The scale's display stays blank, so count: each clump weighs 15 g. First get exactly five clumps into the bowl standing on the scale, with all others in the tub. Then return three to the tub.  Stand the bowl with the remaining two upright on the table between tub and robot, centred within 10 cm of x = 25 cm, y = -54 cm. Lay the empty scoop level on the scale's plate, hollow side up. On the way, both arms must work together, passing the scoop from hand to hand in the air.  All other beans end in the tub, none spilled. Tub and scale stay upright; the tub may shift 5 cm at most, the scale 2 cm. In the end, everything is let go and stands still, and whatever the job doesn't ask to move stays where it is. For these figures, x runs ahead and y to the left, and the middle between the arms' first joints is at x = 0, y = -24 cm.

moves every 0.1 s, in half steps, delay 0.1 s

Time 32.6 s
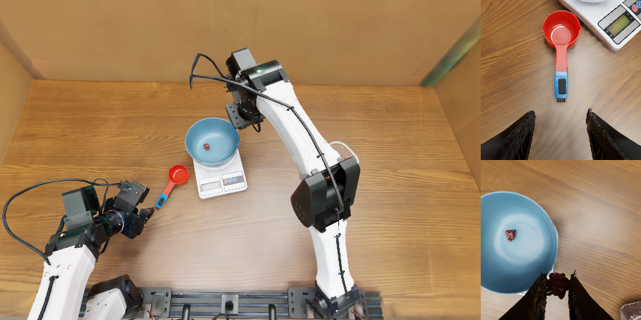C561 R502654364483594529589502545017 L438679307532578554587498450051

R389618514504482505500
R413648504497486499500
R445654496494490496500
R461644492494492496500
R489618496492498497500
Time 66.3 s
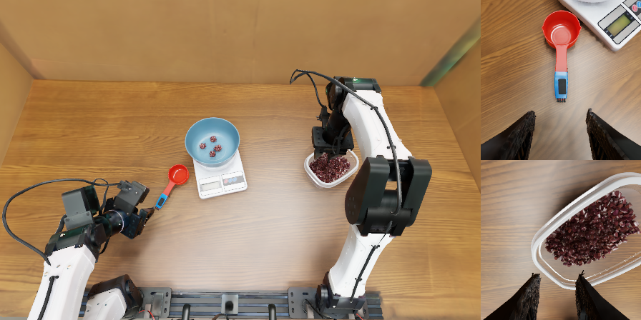C561 R566671342497599490600502493030 L438679307532578554587498450051

R514520491496504500500
R505506496
hold
hold
hold
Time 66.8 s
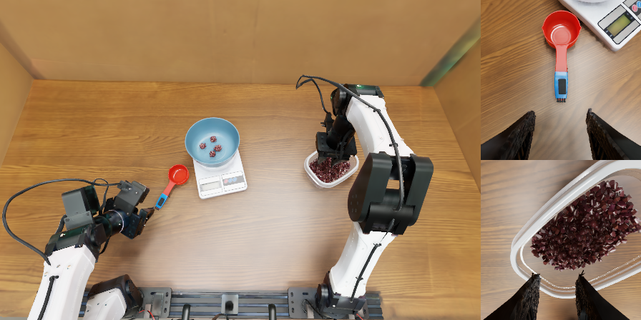C561 R568675341496599487599502490030 L438679307532578554587498450051

hold
R511512495498504501500
R522526491498508501500
R532544484497512499500
R536554483497512499500
R523550484498508501500
R511544490500504500500
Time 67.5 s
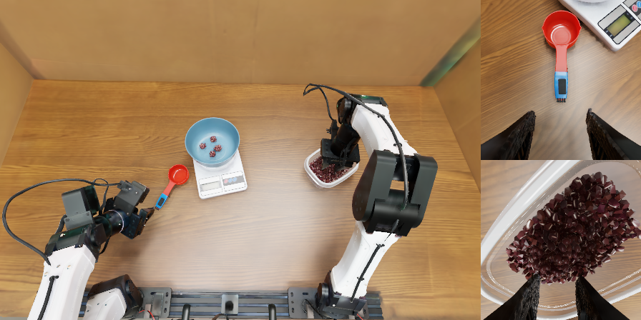C561 R574683339496599487599502484030 L438679307532578554587498450051

R502536495
R498532496502500499500
R497522495
R496514491
R496504491496500502495
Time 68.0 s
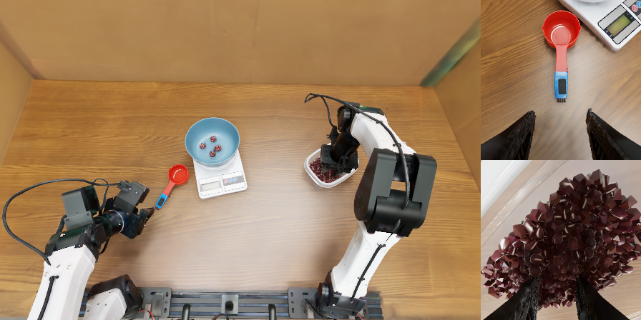C561 R575689339496599490599502483030 L438679307532578554587498450051

R497504493496500502495
R497504493496500502494
R497504495497500499494
R497504495497500499494
R497504493497500499494
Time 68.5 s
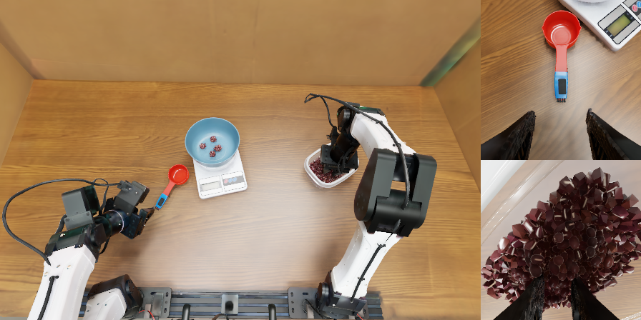C561 R575689339496599490599502483020 L438679307532578554587498450051

R497504493496500502494
R497502493496500502494
R497502495498500501494
R498502496498500501495
R497502495497500499507
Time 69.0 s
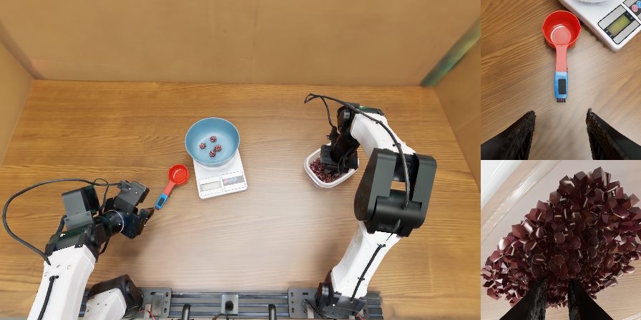C561 R575689339496599490599502483016 L438679307532578554587498450051

R501468506
R502432519500500500500
R492394529504496500500
R481374538508492498500
R446390540513482498500
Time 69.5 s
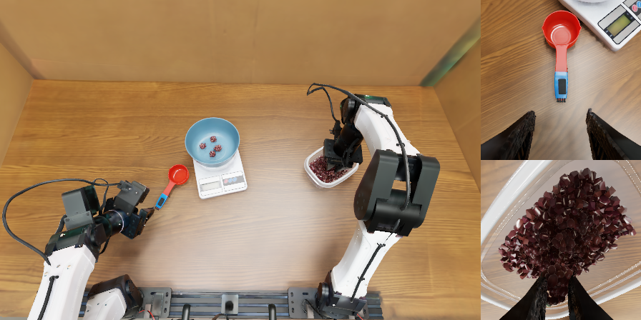C561 R575679339495599486598502483016 L438679307532578554587498450051

R415412550519472498500
R399444549520468499500
R405458546521472498500
R431472536518480500500
R448476530515484499500
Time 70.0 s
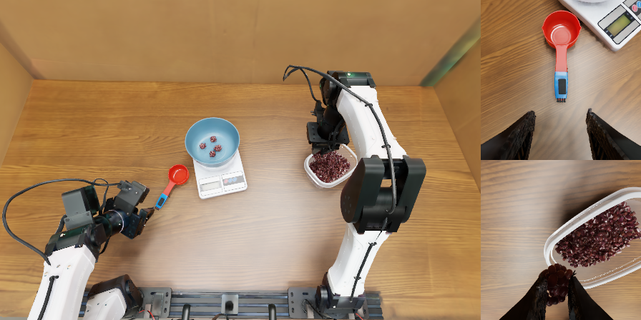C561 R560667346498600493600502499016 L438679307532578554587498450051

R479488512507494501500
R501502497498500501500
R506504495
R502502495
R502502495
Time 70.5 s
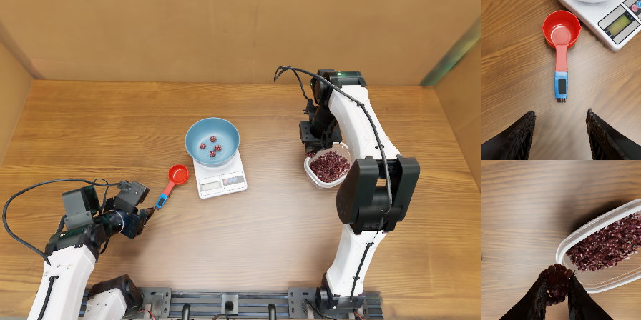C561 R556667347498600495600502503016 L438679307532578554587498450051

R501500497
hold
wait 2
R516500497500504500500
R533502495497508499500
R565508493497518499500
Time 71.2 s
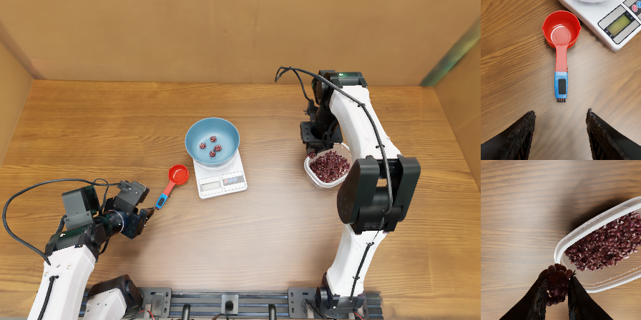C561 R558667346498600494600502501016 L438679307532578554587498450051

R587510491497524499500
R586530489498524501500
R572546492500520500500
R538558491500510500500
R513558494
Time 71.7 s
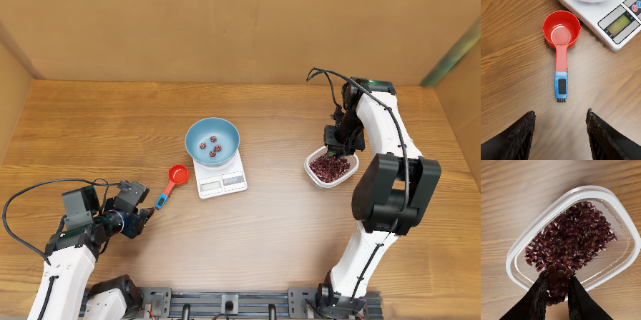C561 R574673345497600494599502485016 L438679307532578554587498450051

R499546494
R496534497
R496520497500498500514
R497510499500498500515
R497504499500498500509
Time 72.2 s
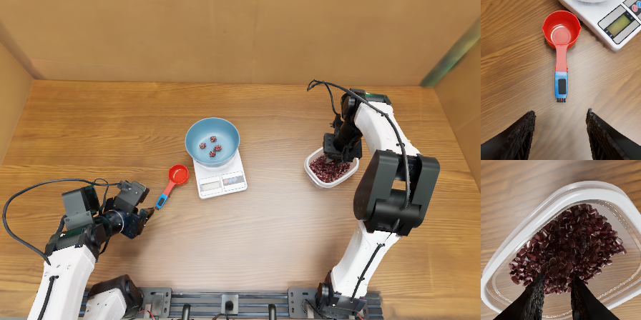C561 R575681344497600495599502484026 L438679307532578554587498450051

hold
hold
hold
R493464508503498501500
R488426517504496500500
R455402526508486498500
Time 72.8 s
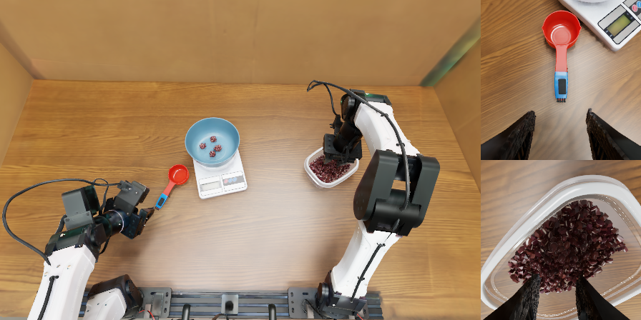C561 R575679343496600493599502483030 L438679307532578554587498450051

R422400536513476498500
R397432526511468499500
R396454524511470499500
R425470519509478500500
R445472520512484501500
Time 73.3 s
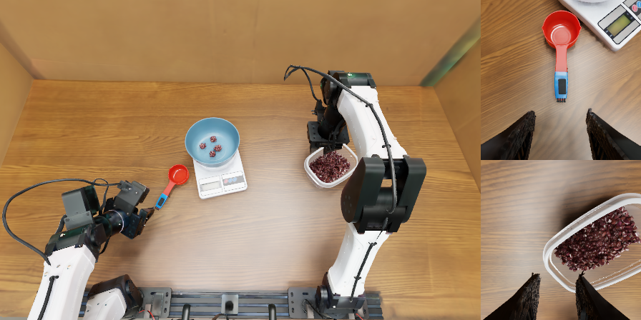C561 R560667347498600495600502499030 L438679307532578554587498450051

R479490508504494500500
R501506493497500499500
R506506490
R503504492
hold
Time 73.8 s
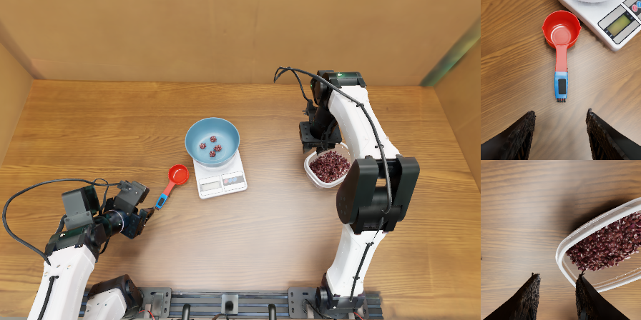C561 R556667346498600494600502503030 L438679307532578554587498450051

R501494502
R501496502
R501494502
R500494500
R500494500
R500494500
R500494500
R500494500
R501494502
R500494500
R501496502
R500496500
R500494500
R500494500
R501494502
R501494502
R500494500
R500494500
R501494502
R500494500
R501494502
R500494500
R517506494498504501500
R533518486494510501500
R554528478489516501500
R561532475489518501500
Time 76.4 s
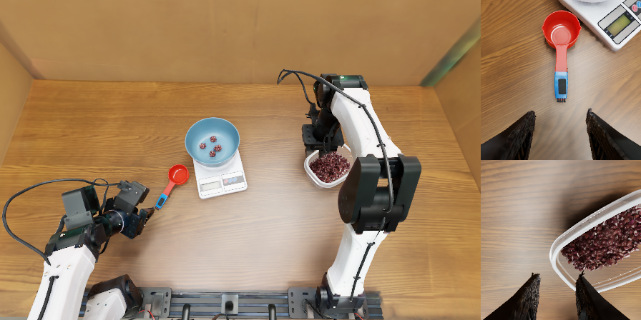C561 R560670345498600491600502499030 L438679307532578554587498450051

R550530480491514500500
R536524483494510501500
R516514492
R506506495
hold
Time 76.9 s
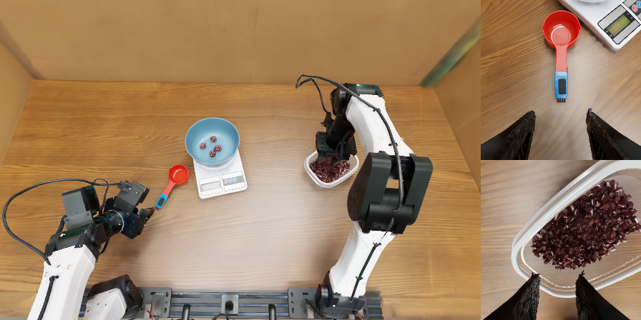C561 R568675341496599487599502490030 L438679307532578554587498450051

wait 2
R505506502501516497500
R510514502500532496500
R517522503501560493500
R521528503503580492500
R521534501501584493500
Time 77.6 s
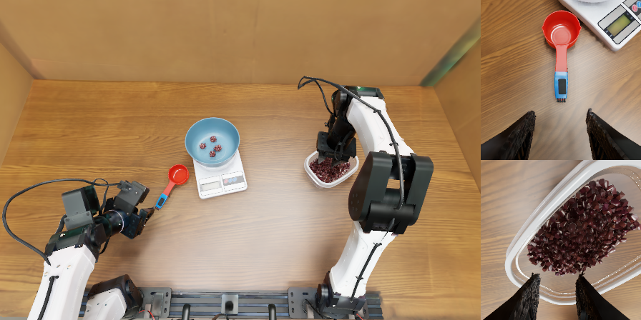C561 R570677342496599489597501475030 L438679307532578554587498450051

R519534498501580493500
R511536499502560495500
R505542497503542496500
R503538496502526499500
R502534495502516499500
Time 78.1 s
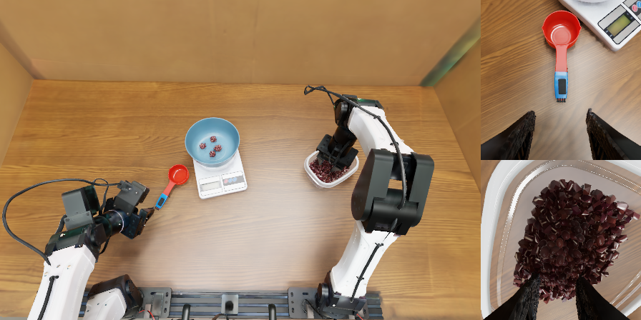C561 R573686342497600493581499441030 L438679307532578554587498450051

R501518497502510499500
R498508496500506500500
R498502496498506501495
R499500498500504500495
R499500498500504500494
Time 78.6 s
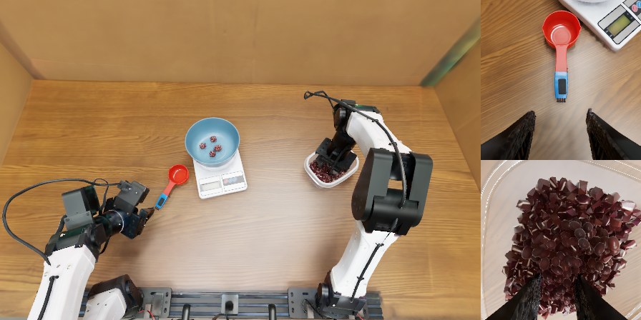C561 R573689341497600494578499438027 L438679307532578554587498450051

R499500498500504500494
R499500498500504500494
R498500501500504500494
R498498501500504500494
R498498501500504500494
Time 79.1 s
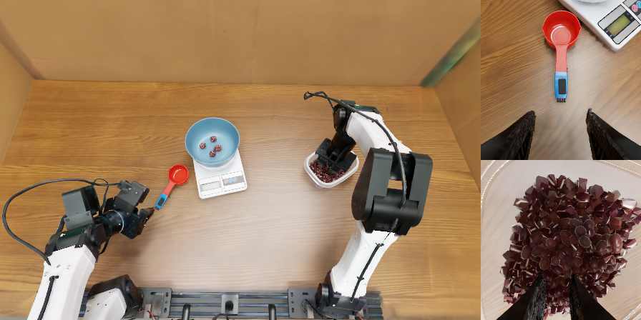C561 R573689341497600494578499438018 L438679307532578554587498450051

R498498501500504500495
R498498501500504500495
R503464510500504500507
R505430520
R496394529505478502500
